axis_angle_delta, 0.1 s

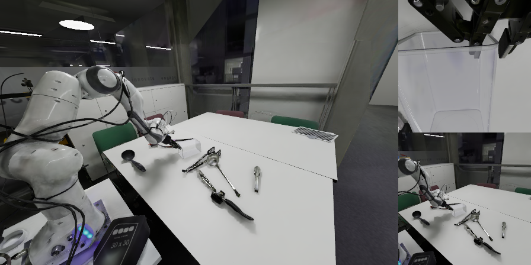R 642 171 52, 64 -24 -73, 35 94 0, 28. Camera 107 -589 586, 65 64 -41, 68 -73 -6

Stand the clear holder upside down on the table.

position: -2.4 0.5 4.5; rotation: -0.39 0.84 -0.37 1.6; gripper: 3.1
